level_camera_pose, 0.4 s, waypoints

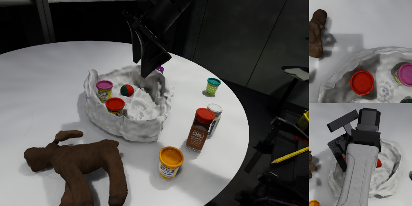R -9 178 407, -58 79 -17, -32 -3 95, 74. Camera 348, 7 57 82, 99 -13 0
R498545352442579483468497595074

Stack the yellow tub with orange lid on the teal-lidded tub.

R498549354448582477462502592074
